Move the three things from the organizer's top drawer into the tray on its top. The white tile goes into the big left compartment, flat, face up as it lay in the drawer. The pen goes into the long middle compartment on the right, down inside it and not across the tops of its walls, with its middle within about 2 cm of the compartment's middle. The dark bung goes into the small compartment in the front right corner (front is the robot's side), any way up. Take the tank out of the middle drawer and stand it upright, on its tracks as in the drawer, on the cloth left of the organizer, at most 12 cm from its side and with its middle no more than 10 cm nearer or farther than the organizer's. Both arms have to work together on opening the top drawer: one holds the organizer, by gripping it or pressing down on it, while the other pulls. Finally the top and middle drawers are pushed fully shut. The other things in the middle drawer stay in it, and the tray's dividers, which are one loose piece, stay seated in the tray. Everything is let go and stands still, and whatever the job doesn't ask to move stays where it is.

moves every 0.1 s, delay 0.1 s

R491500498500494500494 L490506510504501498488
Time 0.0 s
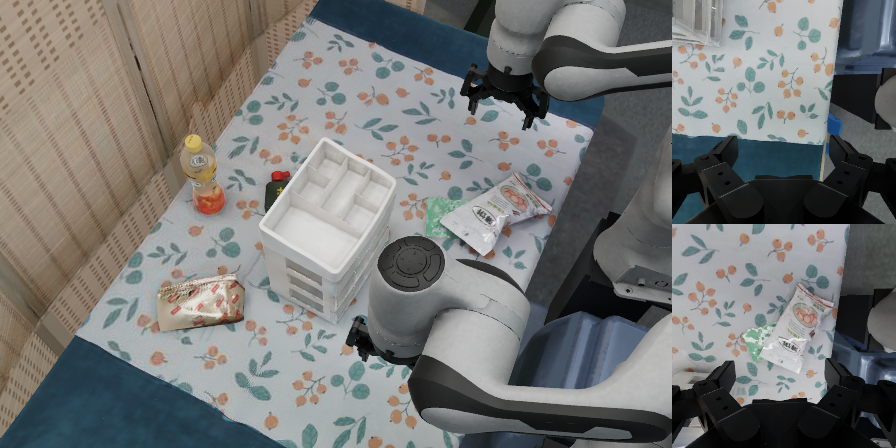C560 R568762452503600499592497461085e675674406 L519761337502600500592498461085e626673292

R482500496500488500494 L481513519508503496488
R476500495500484500500 L474518527511504494492
R471501494500481500495 L468523532512505491488
R469502495499480499495 L465526535513505490488
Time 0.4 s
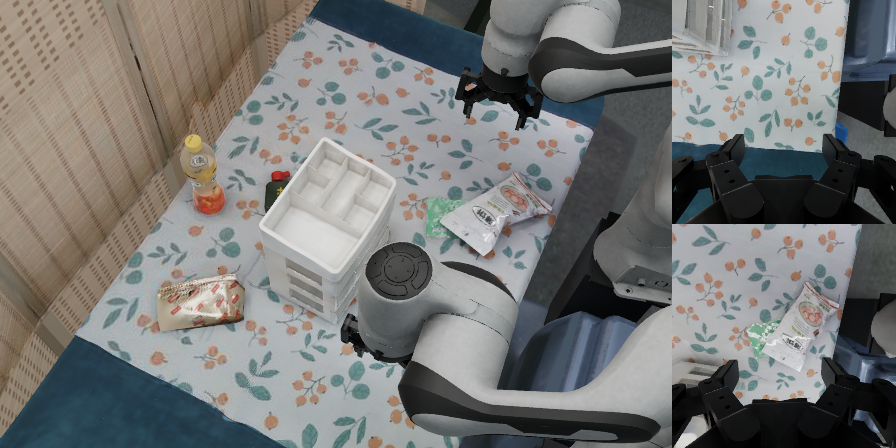C560 R565761451502600500595498470078e673673408 L515763341503600507591500459071e621672293

R469502496499480499500 L464526535512505490492
R469502497499480499494 L462526536513506491487
R468502497499479499494 L462526536513506491487
R469502497500480499500 L463525535513506492492
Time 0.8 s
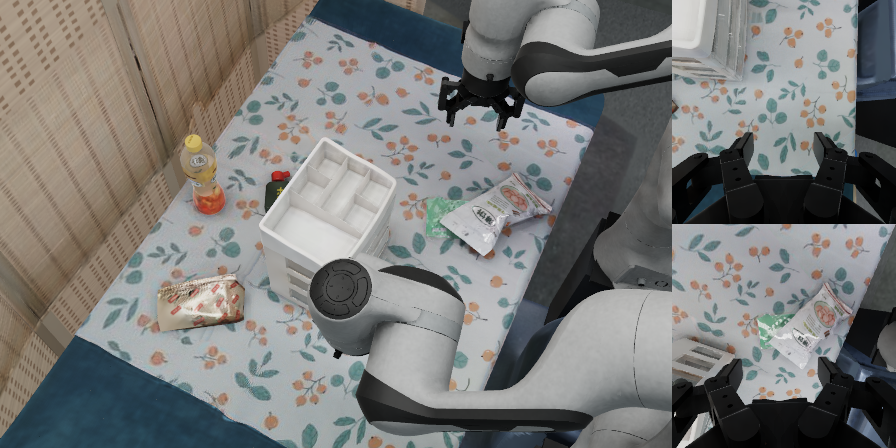C560 R556761449501600500599499488070e667670412 L506769350512597520590498455053e604667297

R469502497500480499494 L462525535512506492489
R469502497500479499494 L461525536512506492488
R470502498500480499500 L462525535512505492489
R469502499500479499495 L462526535513506492486
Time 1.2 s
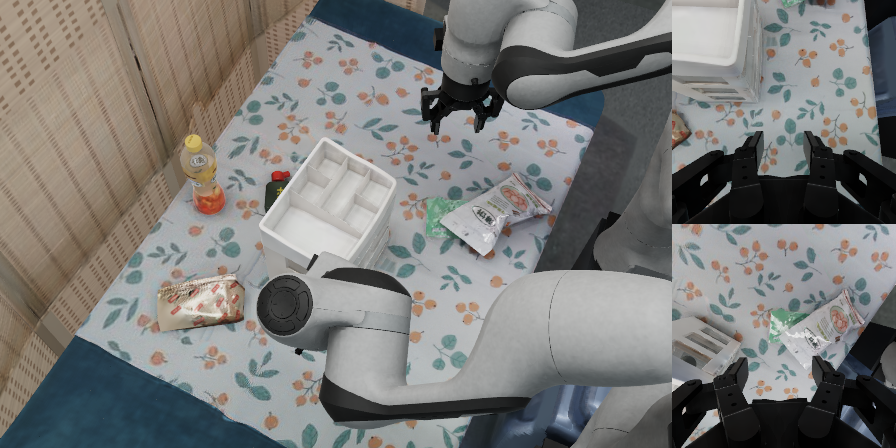C560 R548761446501600500600499508062e660668415 L497775360520593531587498451038e588666305

R469503499500479499495 L463526535513506491488
R469503499500480499500 L465525534513506491488
R469503499500479499494 L464524534513507491483
R468503498500479499494 L463525535513507491488
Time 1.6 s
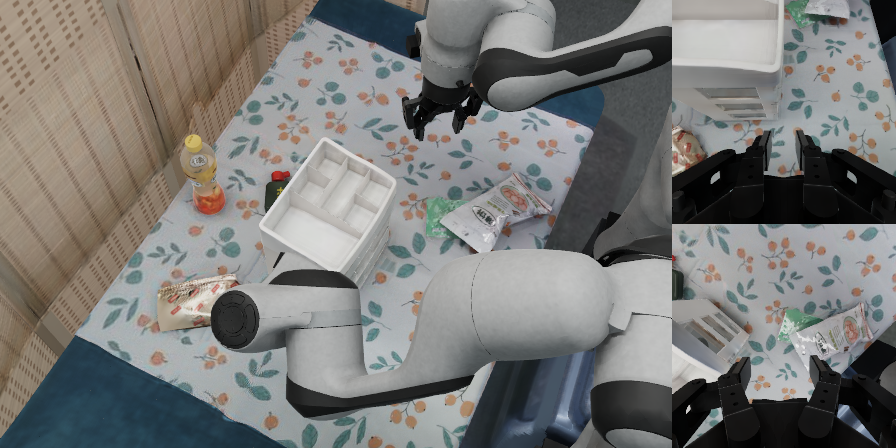C560 R540761445500600500596500526056e653667418 L488781369527587542585498448023e572669313

R469503499501480499500 L463524533513507492492
R468503498501479499495 L462525533513506492488
R468503498501479499495 L462525533514506492488
R468503499501479499500 L463524533514506492489
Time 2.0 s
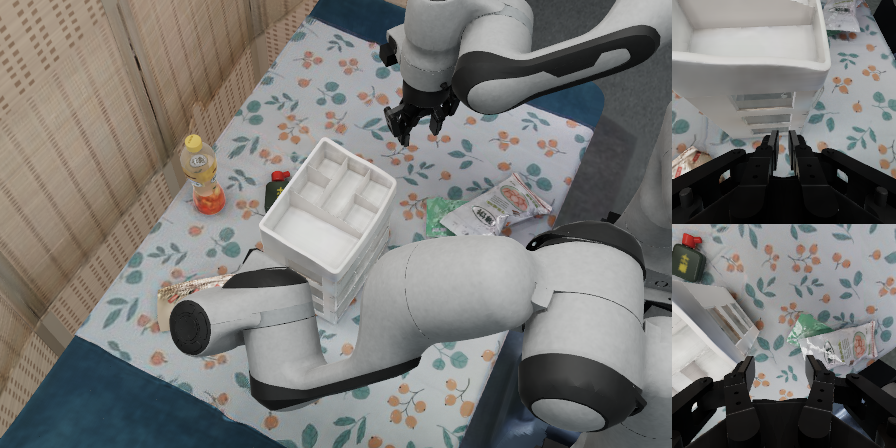C560 R532761443500600500590500544047e645666420 L479787378535579550583499444007e558676321

R464503498501477499494 L473518524511505494500
R460503498501474499494 L482513516507504496500
R458503497501474499490 L490506509505503497500
R460503498501476499494 L495500506504502498499
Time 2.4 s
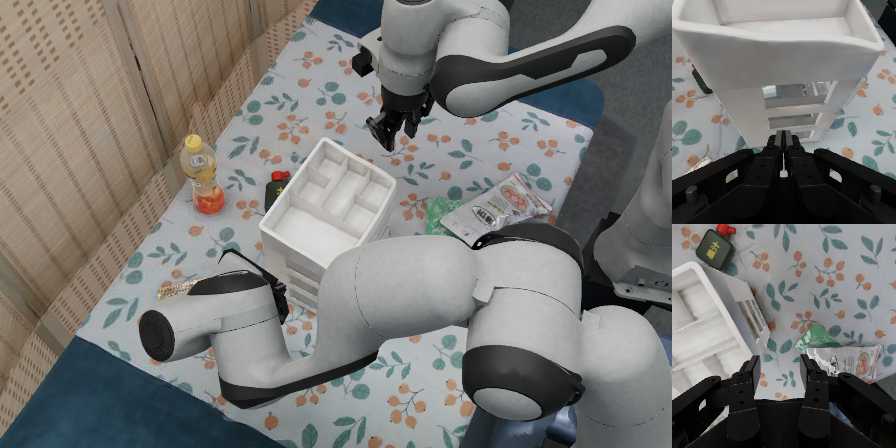C560 R523760441500600500578500563039e638666421 L472793384541573555581499441002e547684325

R465504499500479499500 L497497504504501498499
R476504501500485498500 L499498504503501499499
R481503501500487498494 L499500502
R484502501500489498494 L500503502
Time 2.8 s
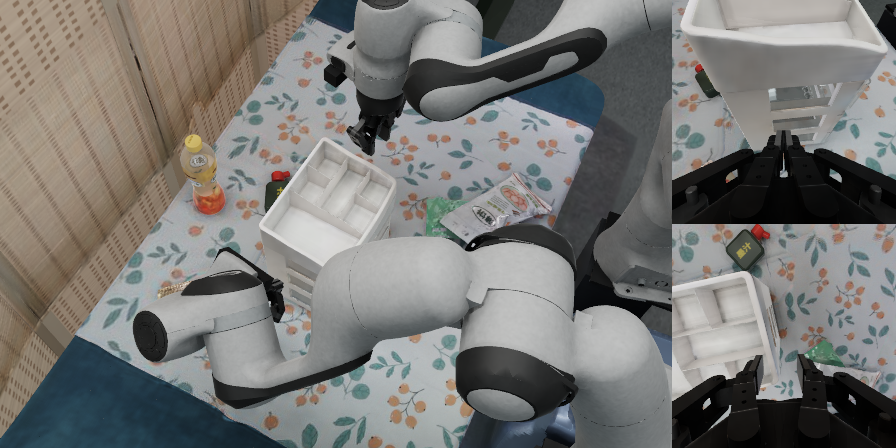C560 R514761439499600500565501576033e629667422 L471792385542572556580500440002e545685325

R486502500500489498500 L500503501
R488502499500490498500 L500502501
R489502499500491498500
R490502499500491498500
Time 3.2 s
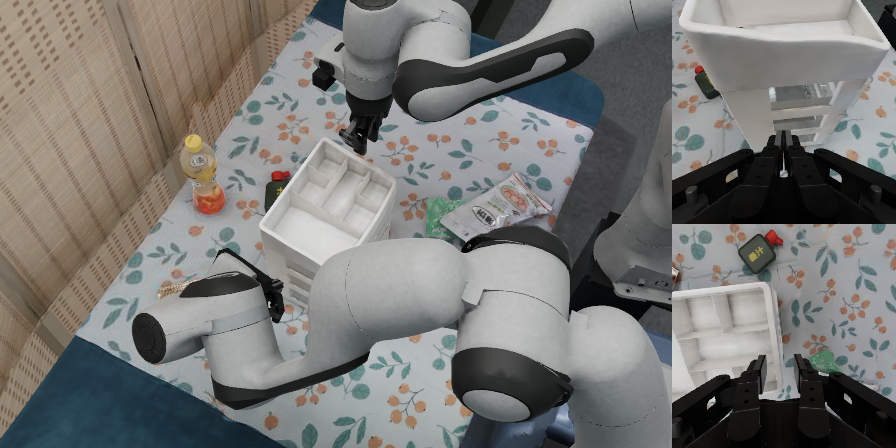C560 R509760439498600500558501582028e626668423 L471792385543571556580500440002e544686325

R490502499500491498500
R492502499500493498500
R495503499500495497500
R497503500500497497500
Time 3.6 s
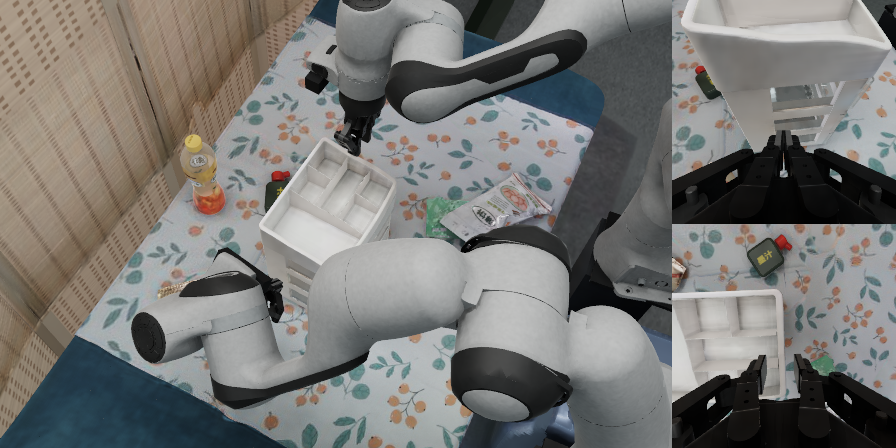C560 R507760439498600500552501585028e624668423 L471792385542571556580500440002e544686325

R499503500500497497500
R500502501500498497500
R501502500500498497500
R501501500500498497500
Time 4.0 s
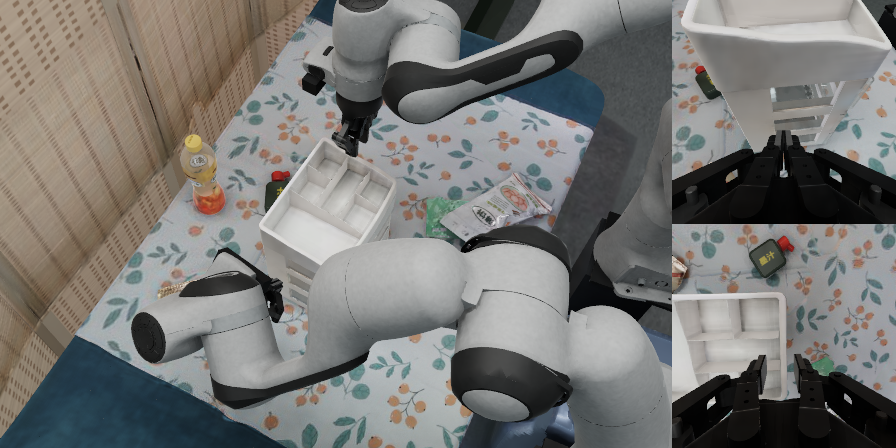C560 R506761439498600500551501586028e622668423 L471792385542571556580500440002e544686325

R501501501
hold
hold
hold
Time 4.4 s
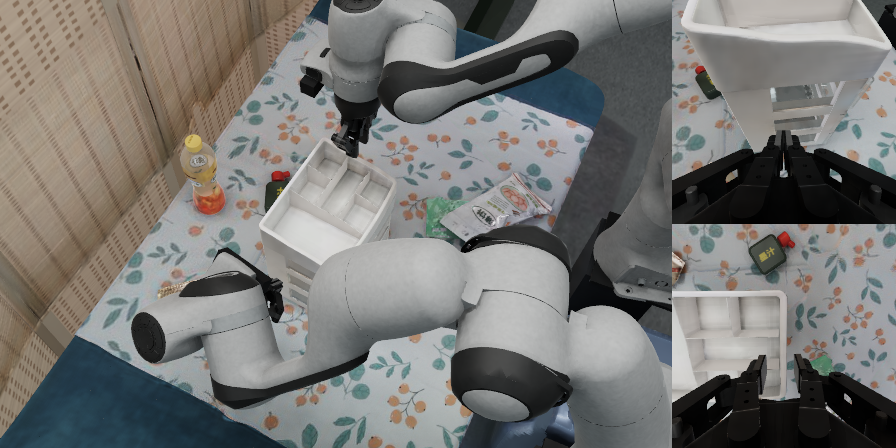C560 R506761438501600500550500587028e621669423 L471792385542571556580500440002e544686325

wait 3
R502511500
R503523500
R504534500
R504541500
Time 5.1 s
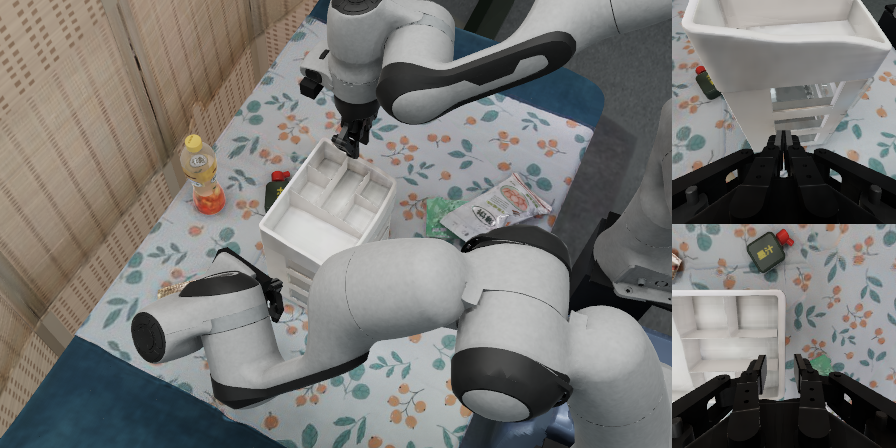C560 R507763439502600500550499587028e620669423 L471792385542571556580500440002e544686325

R502537500 L506499504
R501529500500501503500 L510498509
R500517500501501504500 L513498514
R499508501501501504500 L516497519
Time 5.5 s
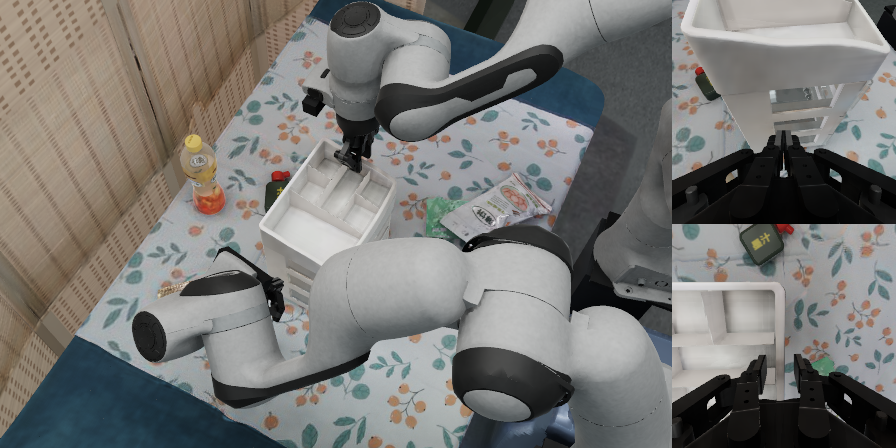C560 R508773439504600500550498587028e618670424 L472792386543571556580500440002e545685325

R499503501501501504500 L514498519
R499502500500501504500 L511500517
R499502500500501504472 L507502514
R499502500500501504472 L505503512
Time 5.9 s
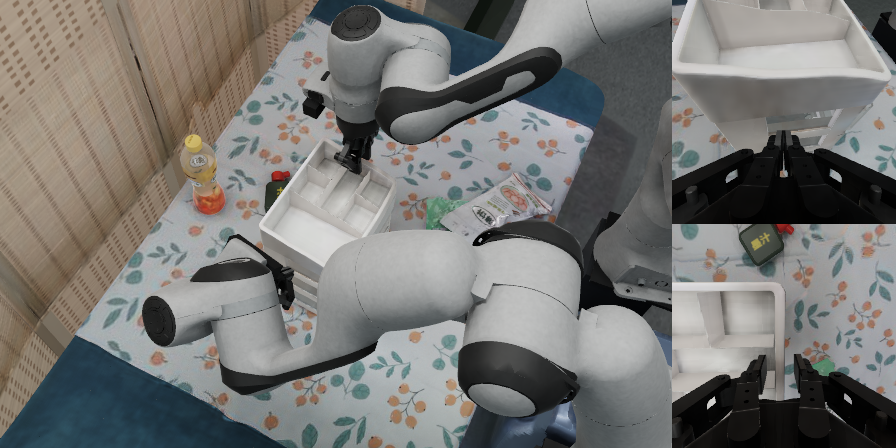C560 R507774439503600500549498587026e617670424 L476790390544570556579499438002e547684326

R501502500500501503475 L504503511
R503501499500501502485 L505503510
R503501499500501501493 L509503507
R503503498500501500492 L514503505
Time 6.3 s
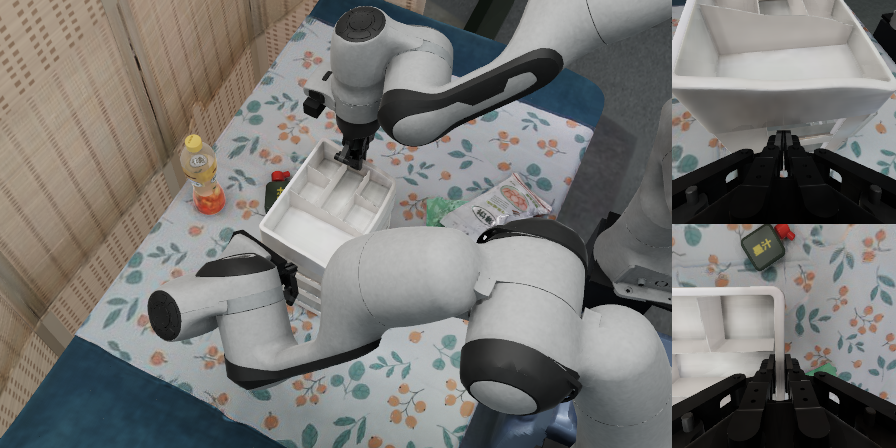C560 R507775439500600500550500587008e618670424 L477790392544570556579499439002e548684326

R503503498500501500492 L523503500
R502503499 L530503496
R502503499 L534503493
R502503498 L536503491
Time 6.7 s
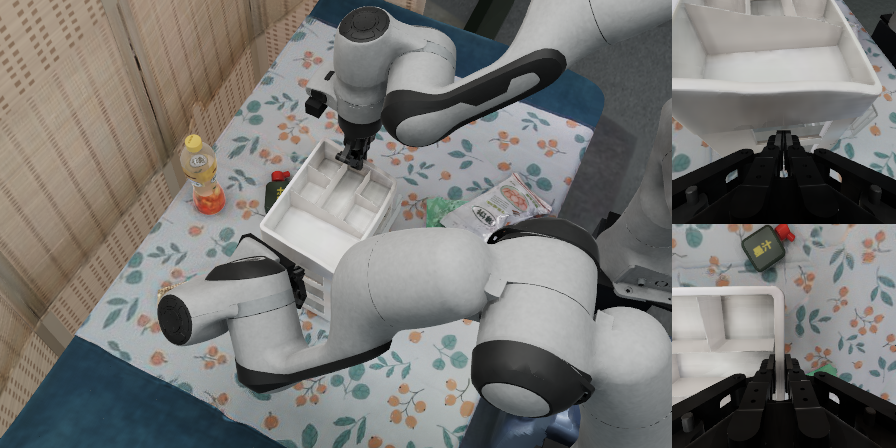C560 R507775439499600500550500587008e619669424 L481790390544571556580498440002e550681325

R502503498 L524503492
R502503498 L511503494
R502503498 L498503494
R502503498 L489503492
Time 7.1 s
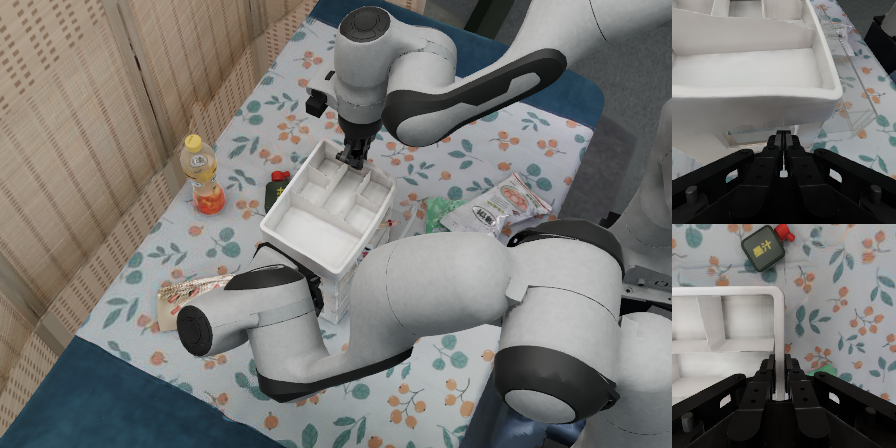C560 R507775439499600500550500587008e619669424 L487790387544571556580498440002e555678323

R502503498 L486503489
R502503498 L484503486
R502503498 L494503484
R502503498 L503503483
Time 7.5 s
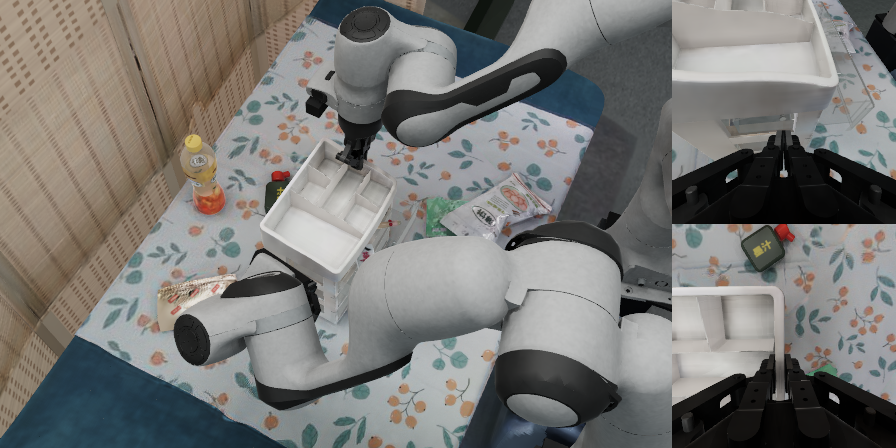C560 R507775439499600500550500587008e619669424 L485790384542571557581499441002e555678322

R502503498 L517503482
R502503498 L529502480500503501499
R502503498 L532501484
R502503498 L531500489
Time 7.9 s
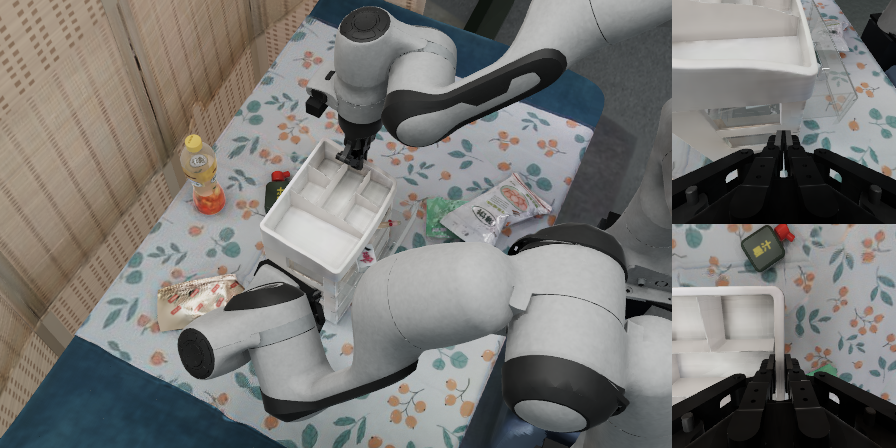C560 R507775439499600500550500587008e619669424 L489791380543570557581498441002e556677320

R502503498 L524499496500502503499
R502503498 L517501502500501503499
R502503498 L511502506499501504499
R502503498 L507504509499501504499
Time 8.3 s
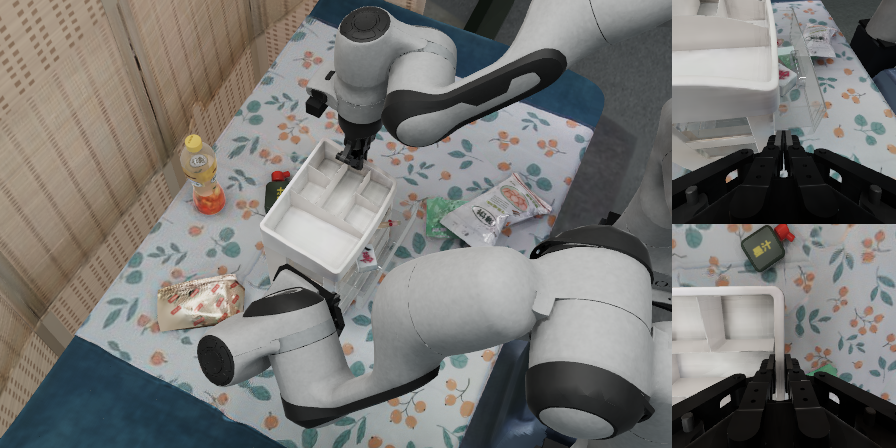C560 R507775439499600500550500587008e619669424 L496790378544569557580498440002e561674318

R502503498 L505504510499501503499
R502503498 L504504511
R502503498 L504504510
R501503498 L505504509499499503499
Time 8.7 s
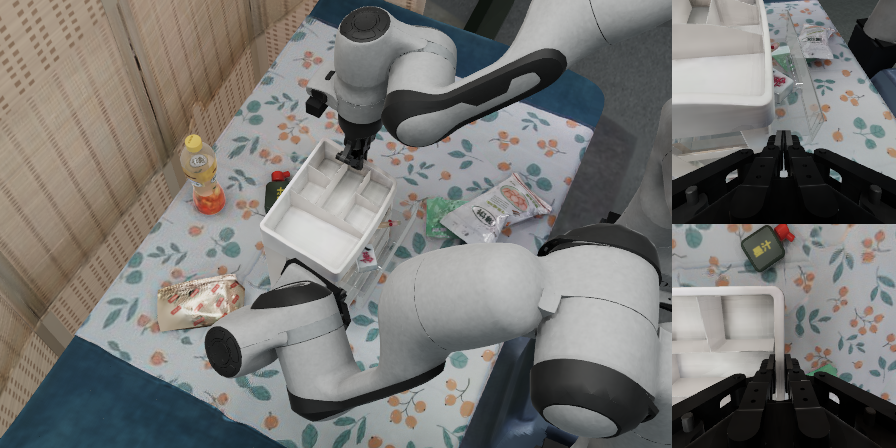C560 R507775439499600500550500587008e619669424 L498790380545569556579498439002e562673318

R501503498 L510504505
R501503498 L516504502
R501503498 L527504495
R501503498 L536504490
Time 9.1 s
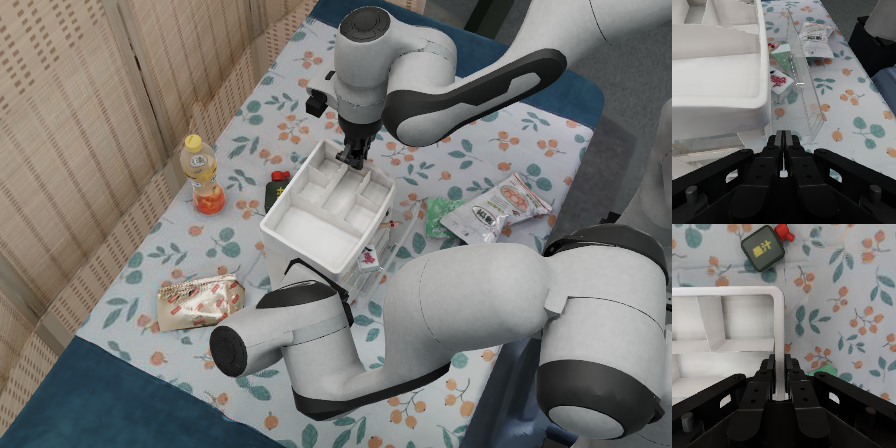C560 R507775439499600500550500587008e619669424 L500790380544570556580499439002e564673317

R501503498 L542504485
R501503498 L544504483
R501503498 L541504484
R501503498 L533503488
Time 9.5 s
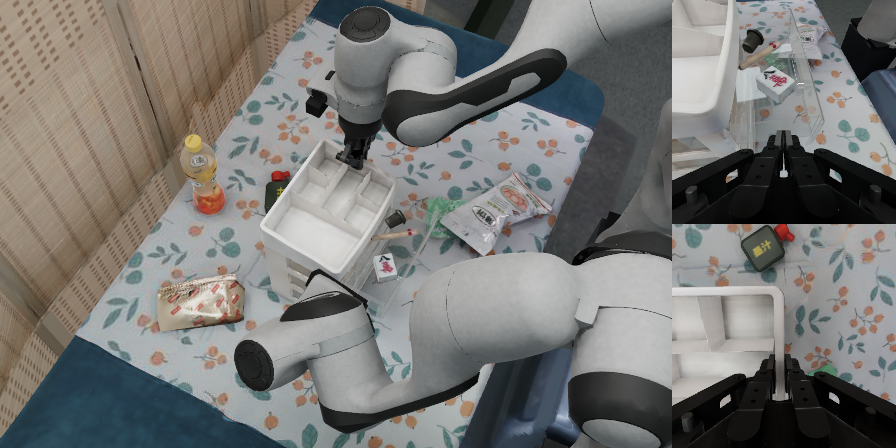C560 R507775439499600501550500587008e619669424 L508790375543570557581498441002e570670314

R501503498 L527503490
R501503498 L523503492
R501503498 L520503493500502502499
R501503498 L518503494500502502499
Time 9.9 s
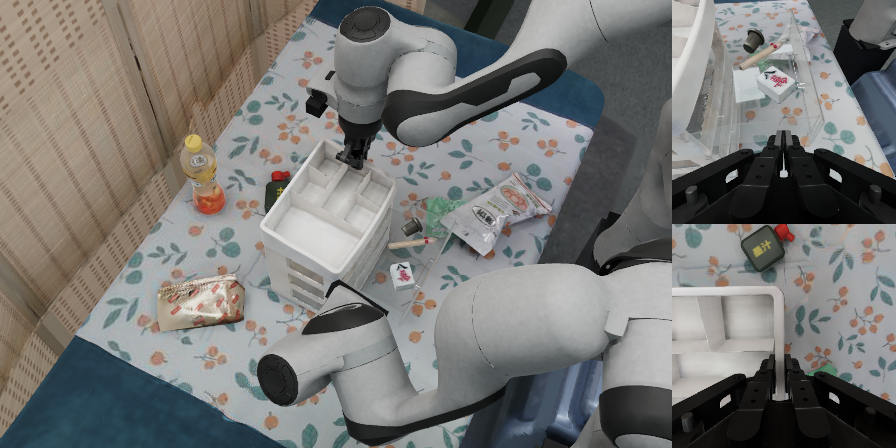C560 R507775439499600501550500587008e619669424 L515790371543570557581498441002e576668311

R501503498 L516503494500502502499
R501503498 L515503494500503502499
R501503498 L515504494500503502499
R501503498 L514504493500503502499
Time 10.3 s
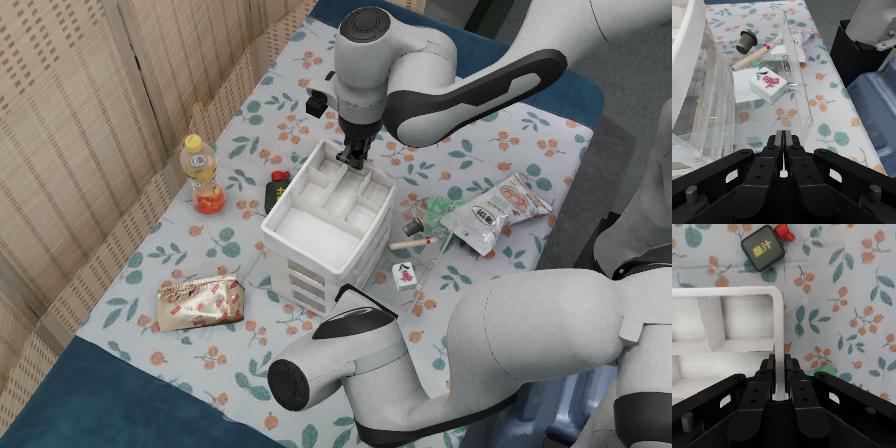C560 R507775439499600501550500587008e619669424 L518790370542570557581499442002e579667309

R501503499 L513504494500503502499
R501503499 L510504495500502502499
R501503499 L508503496
R501503499 L506503497499502502499
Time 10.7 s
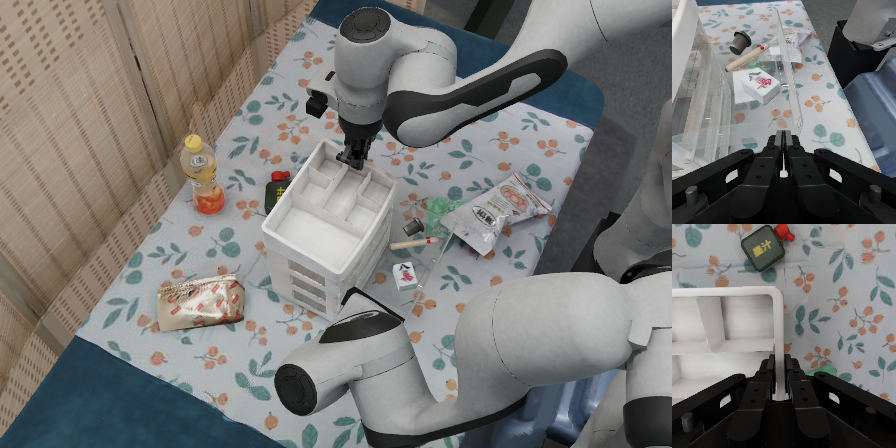C560 R507775439499600501550500587008e619669424 L520790369543570558581499441002e580667308

R501503499 L504503498499503502499
R501503499 L504503498499503502499
R501503499 L503503499499503502499
R501503499 L502503499
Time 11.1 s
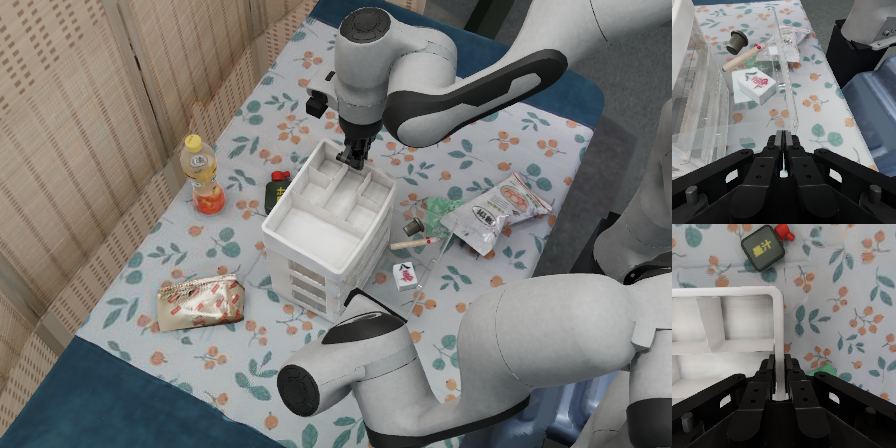C560 R507775439499600501550500587008e619669424 L521790368543570557581499441002e581667308

R501503499
R501503499
R501503499
R501503499
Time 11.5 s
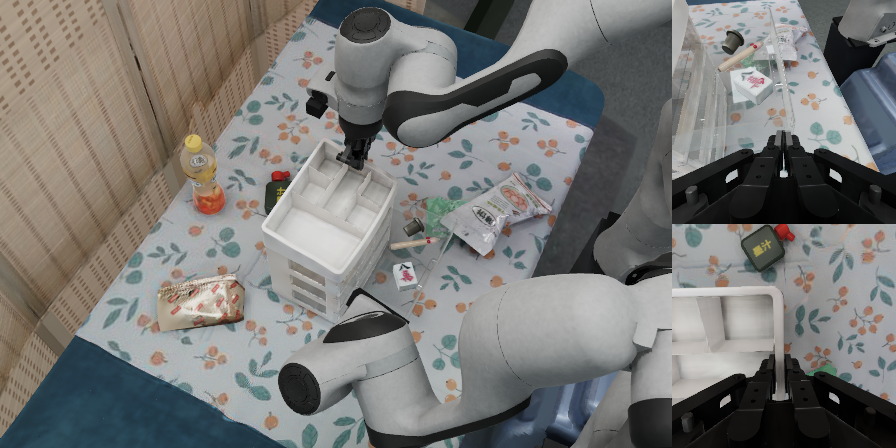C560 R507775439499600501550500587008e619669424 L522791368543571556580500439002e581667308

R501503499
R501503499
R501503499
R501503499
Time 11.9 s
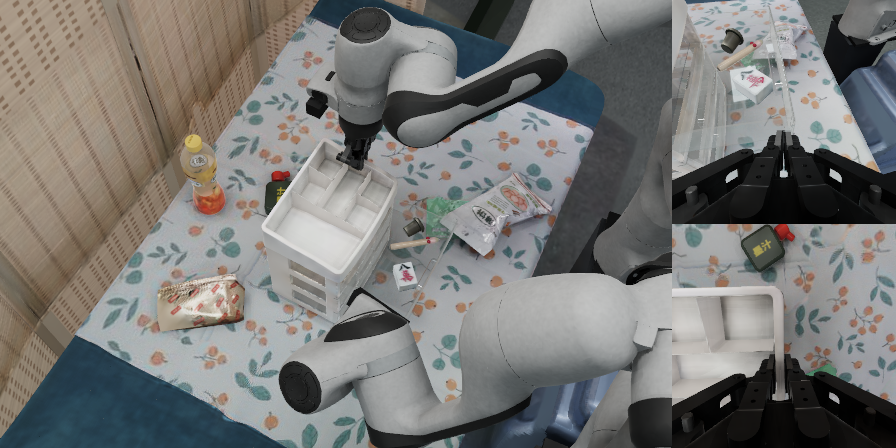C560 R507775439499600501550500587008e619669424 L522791368543571556579500439002e582667308

R501503499 L495486499
R501502499 L491472496500500501499
R501502499 L487459494
R501503499 L490458503497504507514
R501503499 L494462512494507512500
R501503499499501499520 L501471520492510516500
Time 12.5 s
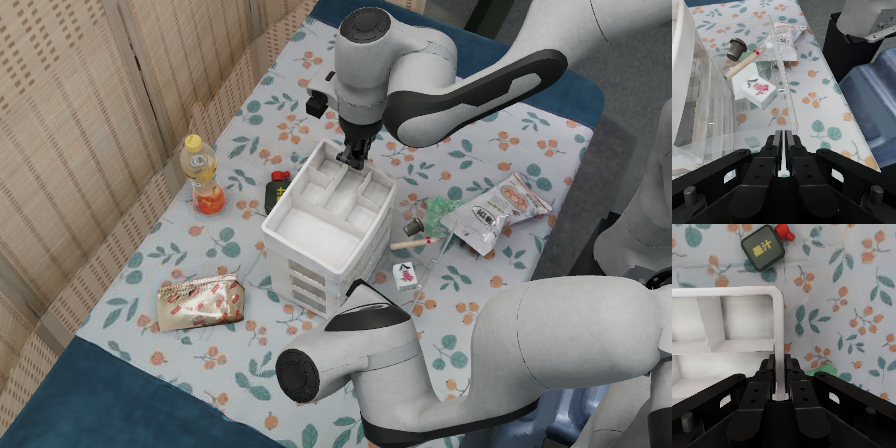C560 R507775439499600501550500587008e619669424 L520784368541574553577503436009e586666306

R501502499499501499520 L506479528491511518495
R501503499499501499519 L508484530490511519500
R497499500499500500511 L509488528490511520500
R494482501 L508490525490511520508
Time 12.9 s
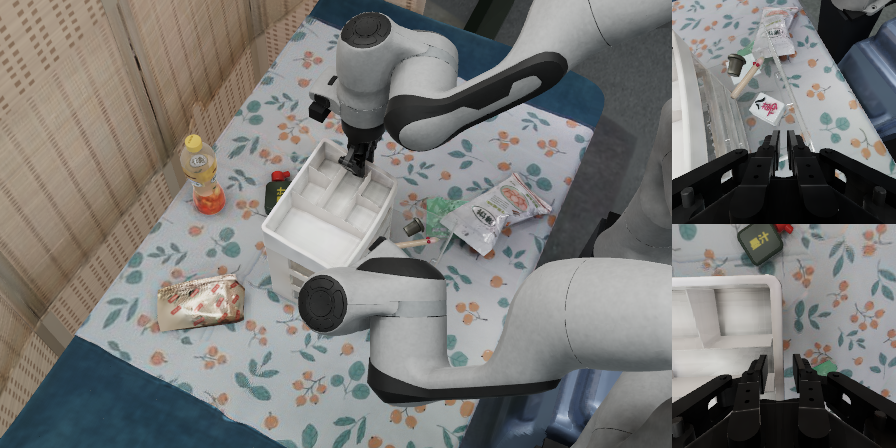C560 R509777438501600501550499586027e619669423 L521778377532585541566511426009e595666304

R493468502 L507490524491510520508
R497455502 L506490521492509519509
R503445502 L505490519492508517500
R507445503 L504491515493506514500
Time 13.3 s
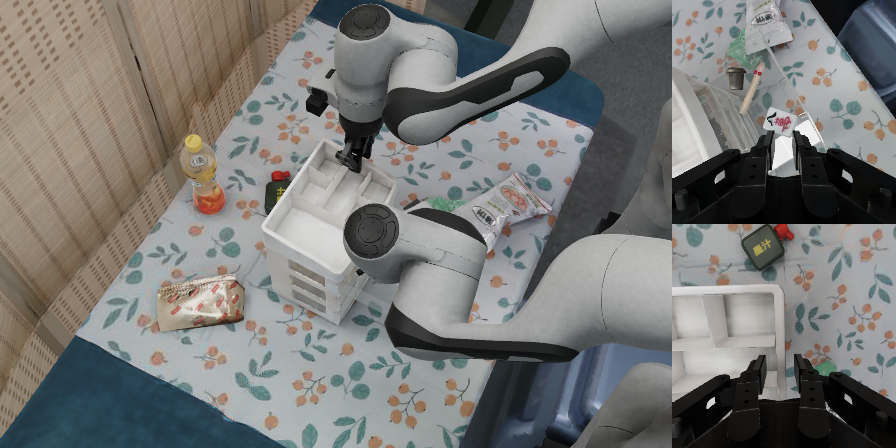C560 R508771438500600501550499586028e620669423 L525775386518594530552516416020e601666304

R521458506500497501495 L503492515493506514500
R534473510500495502495 L502492515494506514500
R542486512501493502500 L502493515494505513500
R551495514501492502495 L503492516494505513508
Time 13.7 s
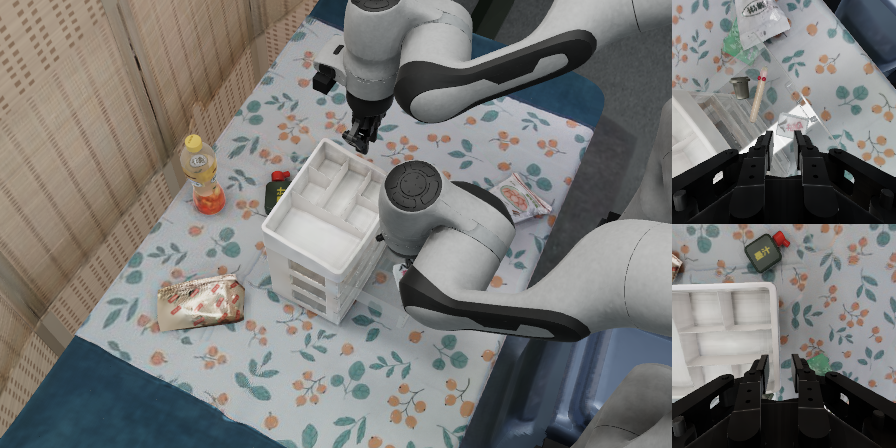C560 R511760439498600501550500587023e628667423 L527774391506597522541518410021e604666304

R554499516501491503495 L502492517494506514508
R552501516502491504500 L502492517494506513505
R551501517502490506500 L501492518494506513500
R552501517503490506500 L500493520494505513500
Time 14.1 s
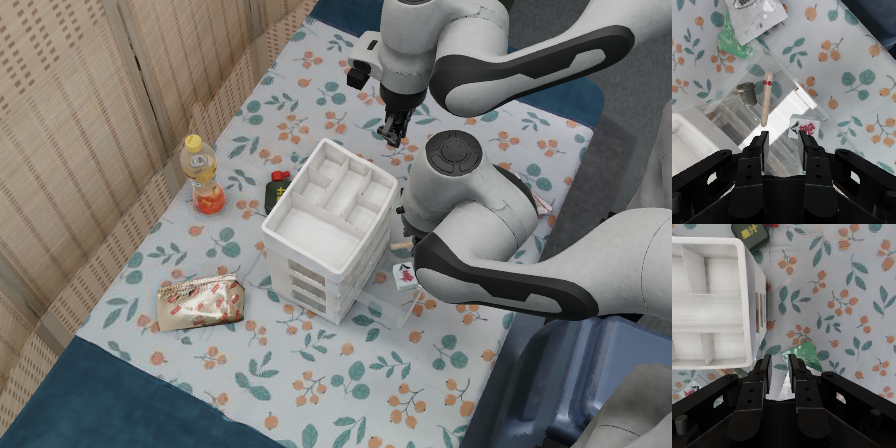C560 R525761442498600501546500589018e640666421 L529772397493599516529517406029e607667305

R550501517503490507500 L499493520494505513500
R551501517503490507492 L495506518496503511505
R551501517503490507492 L490518516497502508505
R549501516503490507493 L486528513497500506500
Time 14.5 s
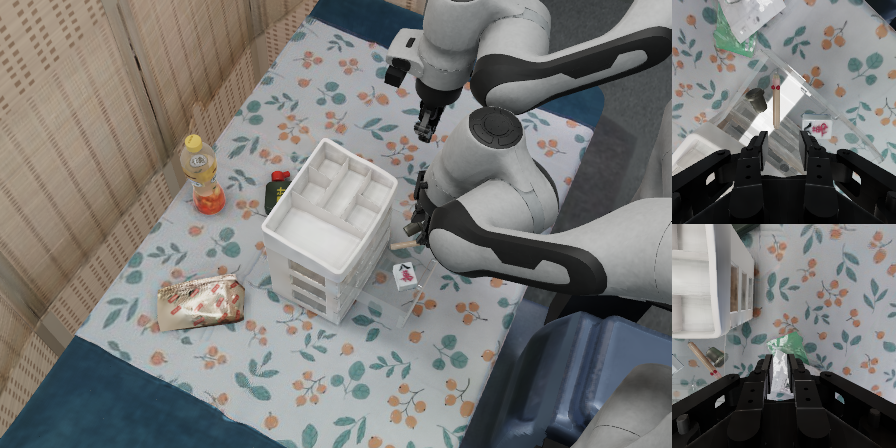C560 R538762446495600501540501592013e654667420 L532772402481597512518515403032e608667306

R549501516503490507495 L486526507498499503500
R549501516503490507495 L488518504
R546500515503491507500 L489509502500497499500
R534499512503492507500 L489502500500496499500
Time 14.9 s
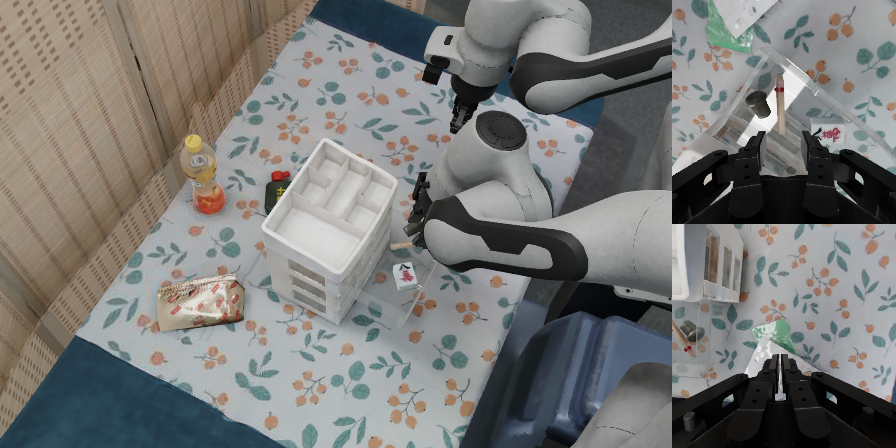C560 R552764450492600502534501594004e668670418 L531778405477597510515514402034e604667311

R529498510503492506500 L490500500500496500500
R524498509503493506500 L490499500500496500500
R522498510503493505490 L492499501500497500500
R520498510502494505496 L494499502
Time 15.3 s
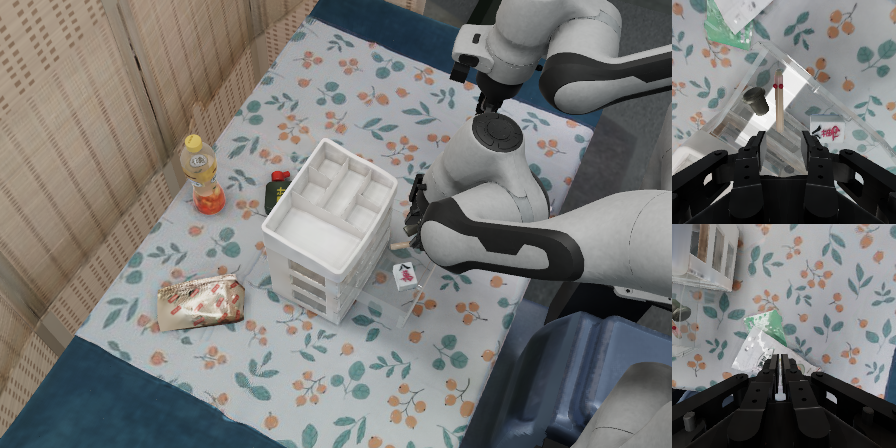C560 R560765452489599503531501595004e679674415 L529779404477597510517514402034e604667311

R518498510502494504500 L497500503
R515498509502494504500 L499501503
R514498508502494504500 L501501502
R513498507502495503500
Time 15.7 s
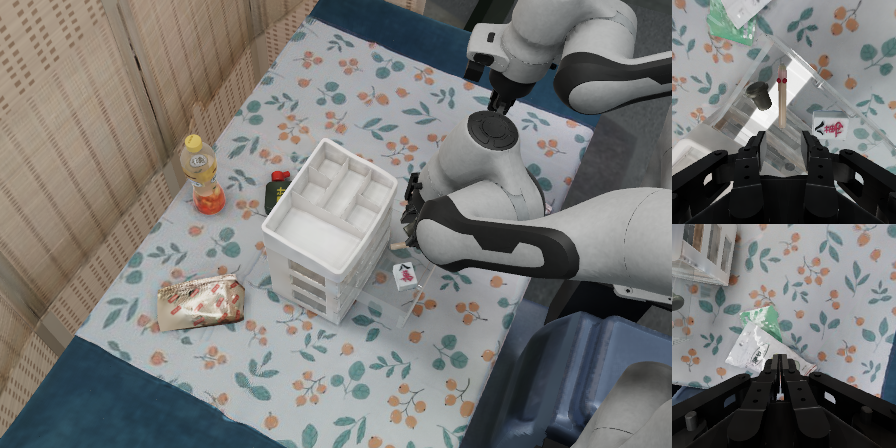C560 R565765453487599503529501596002e684678414 L528778405477597510518514403034e603667312

R513497508502495503499
R511497508502495503499
R509497507502495502499 L500499498
R507496506502496502499 L500499498
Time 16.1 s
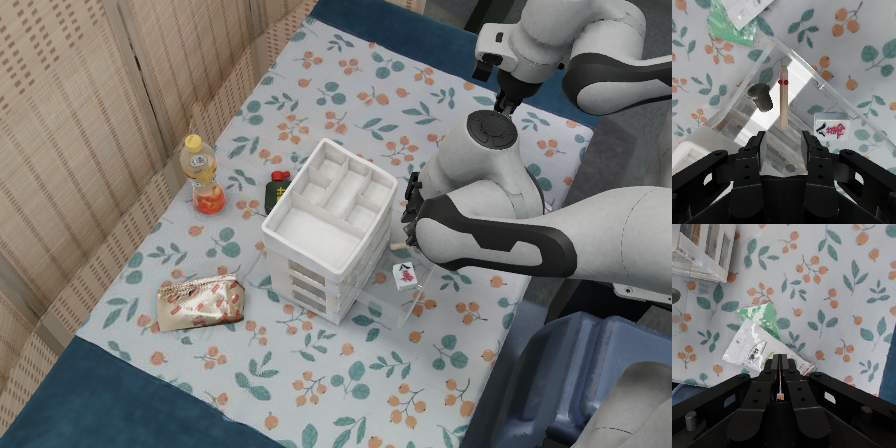C560 R567766454485599503527501596002e687680413 L528779405477597510518514403034e602667312

R505496505501496502499 L500499498
R504496505501496502499 L500499498
R504496506501496501499 L500499498
R503497505501497501499 L500499498
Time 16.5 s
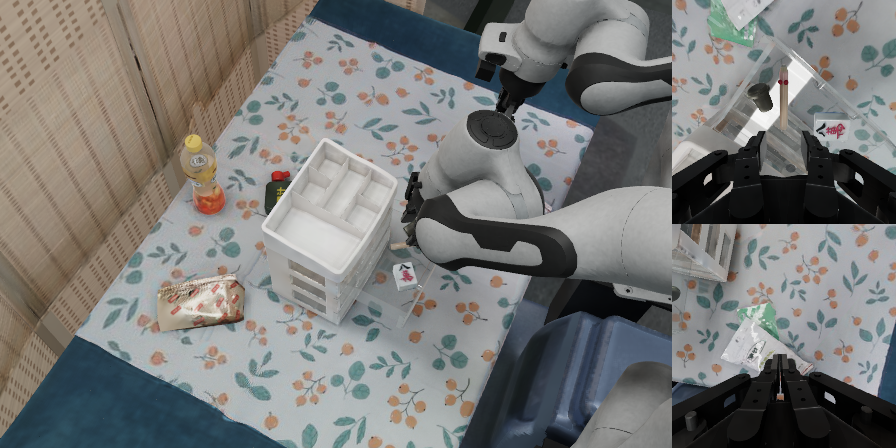C560 R568766454484599504526501597002e689681412 L528779405477597510518514403034e602667312

R503498503
R502499501
hold
hold
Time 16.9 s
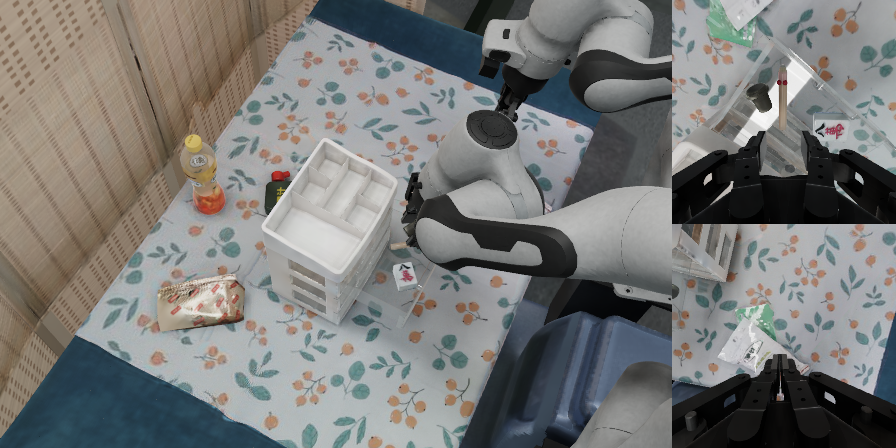C560 R569765455483598504524500597002e690682412 L528779405477597509518514403034e602667312

hold
hold
hold
hold
hold
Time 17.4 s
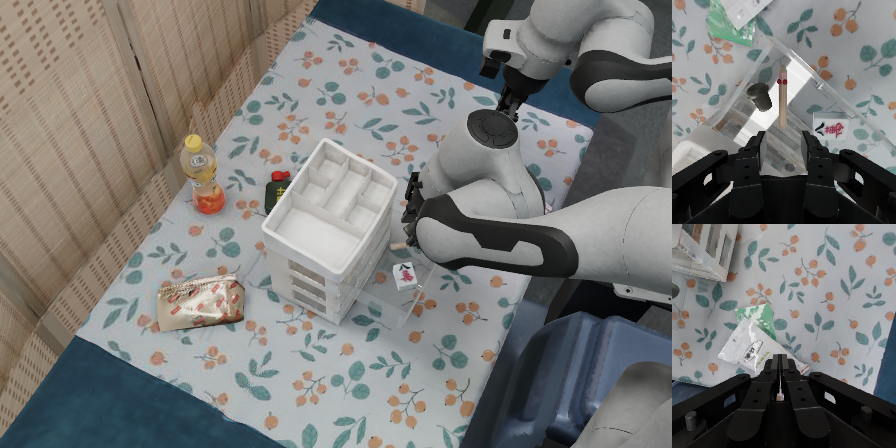C560 R569765455483598504524500597002e690682412 L528778405477597509518514403034e602667312

hold
L496515501500500500495
L492530503500500500495
L492532504
L493541508
L494545510
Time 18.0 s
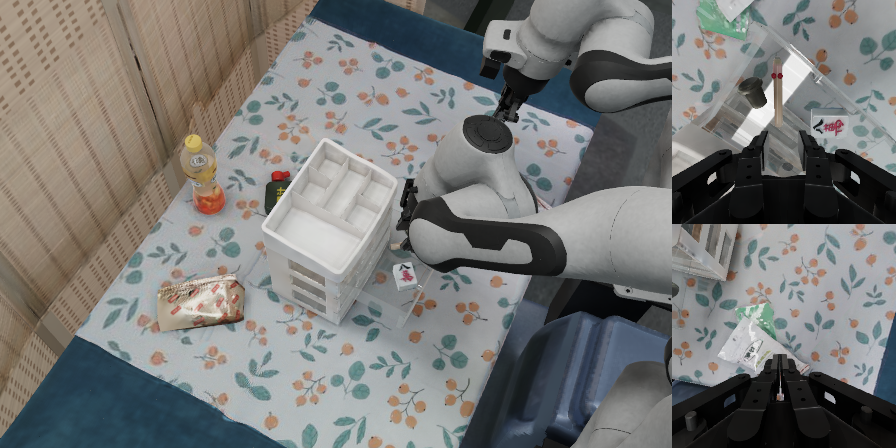C560 R569765455483599504524500597002e690682412 L526782404476597507518512402029e599667314

L496539511503500498500
L498533511503500498500
L501522510503500498500
L502512510503499499500
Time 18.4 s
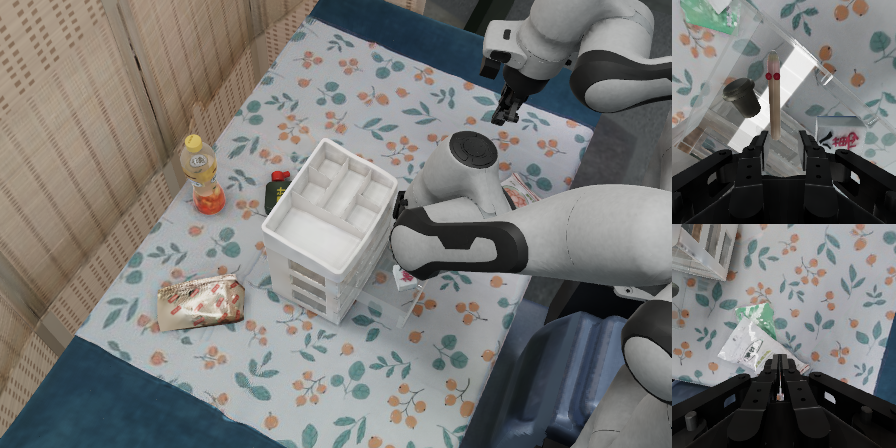C560 R569765455483599504524500597002e690682412 L523792404476597507517511402029e591667319

L503506510503499499500
L503504509
L502504509
L502504508
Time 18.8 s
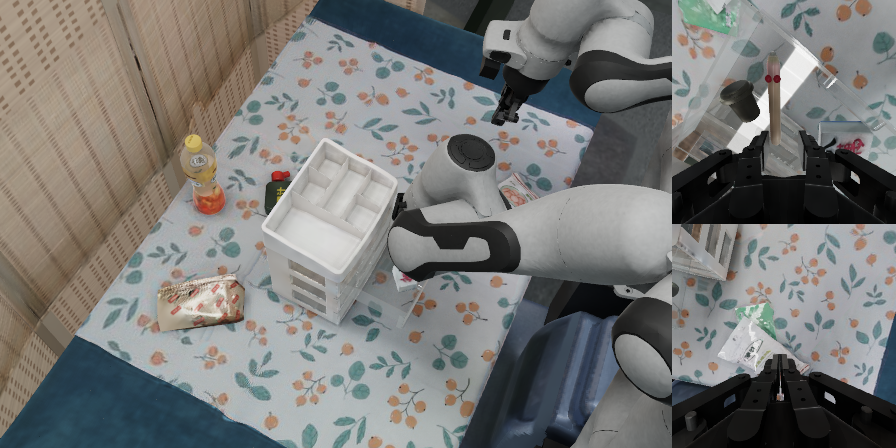C560 R569765455483599504524500597002e690682412 L523793405477597508518512402029e589667319

L502504507502500499472
L501504505501500499472
L500503503501500500476
L499501502501500500485
